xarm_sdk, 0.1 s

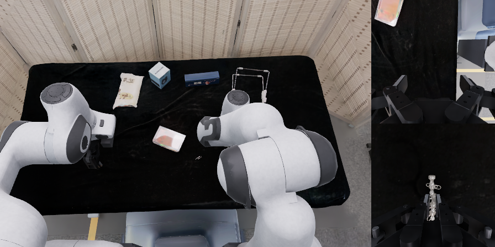R 478 -196 38, 0 0 -100, -9 100 0, 10. L 323 246 295, -4 -1 -100, -100 0 4, 85. Camera -4 -46 1139, 45 2 -89, 0 -100 -2
right.set_servo_cartesian([477.6, -195.6, 37.6, -180.0, -0.1, -175.0])
right.set_gripper_position(102)
left.set_servo_cartesian([323.2, 246.0, 294.6, 177.8, -0.6, -90.2])
left.set_gripper_position(849)

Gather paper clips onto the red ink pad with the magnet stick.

right.set_servo_cartesian([478.6, -194.6, 25.2, -180.2, 0.0, -175.6])
right.set_gripper_position(2)
